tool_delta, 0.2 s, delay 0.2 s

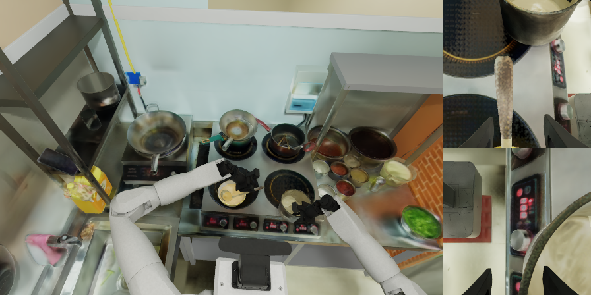R 387 1129 482, -52 86 2, 6 1 100, 40. L 172 1044 611, 69 72 -5, -6 -1 -100, 39. Camera 1209, 1 77 64, 100 -2 0

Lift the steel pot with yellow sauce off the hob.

R500504502499501499460 L480550470505493496501
